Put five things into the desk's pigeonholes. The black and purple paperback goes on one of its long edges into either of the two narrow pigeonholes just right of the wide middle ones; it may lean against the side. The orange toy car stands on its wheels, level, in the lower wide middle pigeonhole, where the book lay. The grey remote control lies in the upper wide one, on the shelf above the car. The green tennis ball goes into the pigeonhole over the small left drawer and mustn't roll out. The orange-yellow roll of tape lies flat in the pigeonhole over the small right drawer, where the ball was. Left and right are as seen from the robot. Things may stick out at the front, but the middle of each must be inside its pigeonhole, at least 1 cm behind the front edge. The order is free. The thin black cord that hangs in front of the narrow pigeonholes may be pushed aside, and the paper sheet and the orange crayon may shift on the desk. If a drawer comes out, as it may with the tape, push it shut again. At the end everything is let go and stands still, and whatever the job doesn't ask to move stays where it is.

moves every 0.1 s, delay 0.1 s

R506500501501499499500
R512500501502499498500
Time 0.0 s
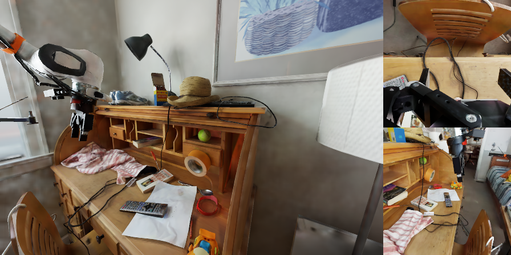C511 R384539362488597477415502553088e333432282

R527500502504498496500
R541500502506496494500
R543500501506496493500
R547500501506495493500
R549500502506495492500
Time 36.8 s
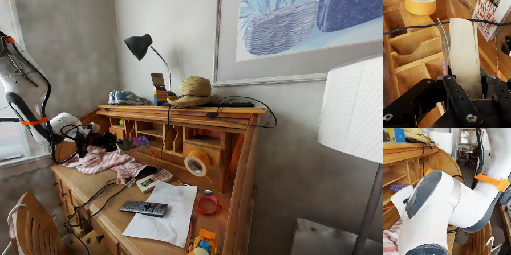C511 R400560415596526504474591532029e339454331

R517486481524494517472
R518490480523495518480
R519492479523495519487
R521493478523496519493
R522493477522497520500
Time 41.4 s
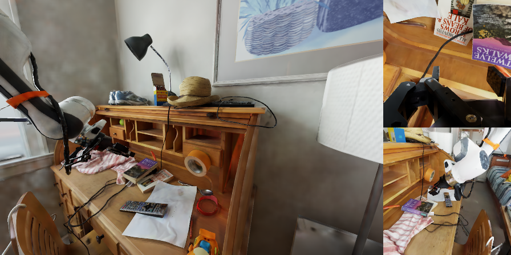C511 R422567391567561542429536560064e350439303

R474518482481488477500
R476520486481488477500
R478524489480489478500
R481527493480489478500
R484528495480490478500
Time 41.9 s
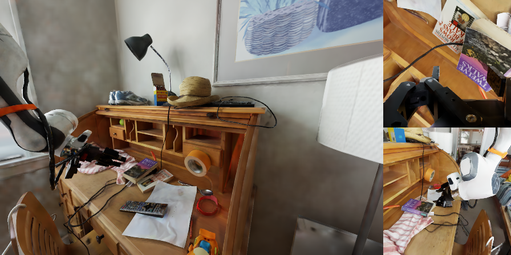C511 R412575389574552542433564538064e348440307

R490521494485494483500
R492520494485495485500
R494517494486495485500
R495514495486495485500
R497510495489497488500
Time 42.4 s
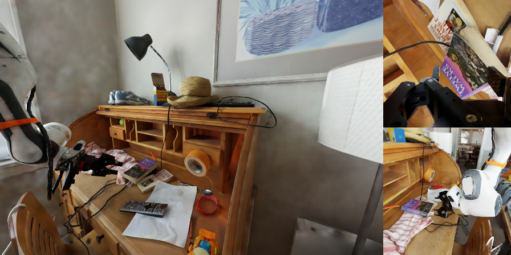C511 R407583390578545544443580519064e348445316

R497509496490498489500
R498507496491499490500
R499506496491499490500
R498507495491499490500
R499506495492500491500
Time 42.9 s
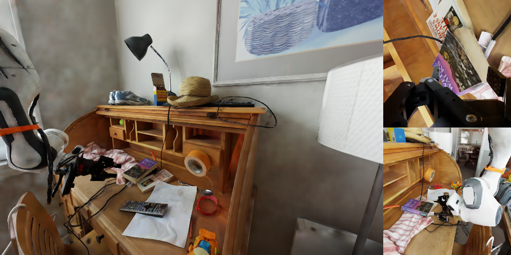C511 R405587392579541545450586509064e349448321

R499506494492500491500
R500505495492500491500
R501503494494501493500
R502500493495502494500
R503498492496502495500
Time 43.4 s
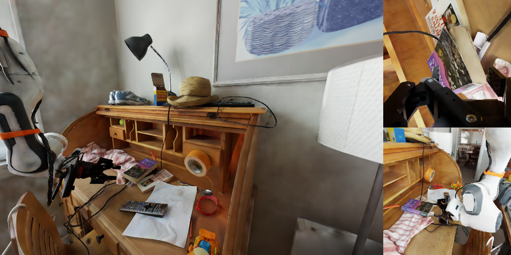C511 R403590392580539546455589503064e348451325

R503497492496502495500
R503496492497502495500
R503496492497502495500
R502497492497502496500
R500499493498502498500
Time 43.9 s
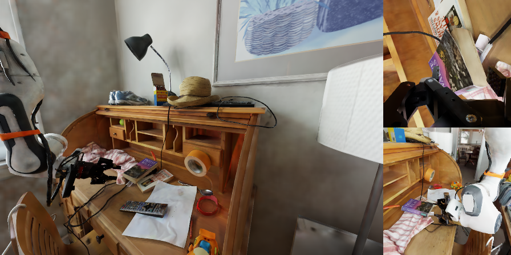C511 R404589392581538544457590502064e348451325

R500499495
R500499496
R500499497
R500499498
hold
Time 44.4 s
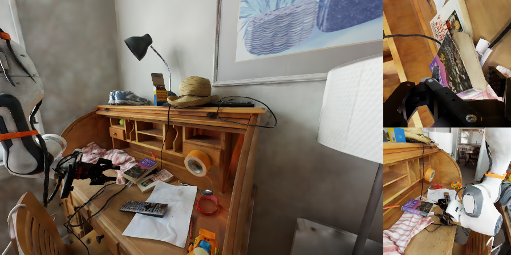C511 R404590391583537542459591501064e348452326

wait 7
R502499501500499500508
R504501502500499500508
R509505505498498499506
R515508507497496499500
R522513511496495498500
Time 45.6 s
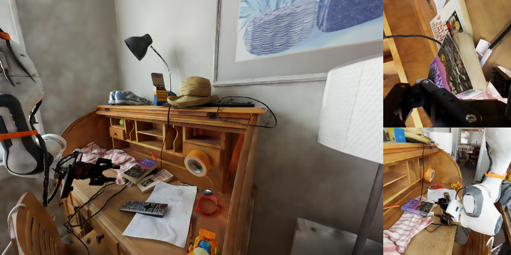C511 R405589390583537542459591501073e348452326

R528518515494494498500
R528523516494494498500
R527526517494495499500
R523526517496496500500
R521524517496497501500
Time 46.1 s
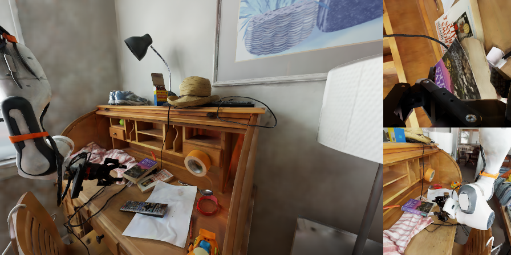C511 R413591393582535544463593496072e351454328

R518521516497497501500
R517517515497497501500
R517515513497497501500
R516514512497497502500
R516514511497497502500
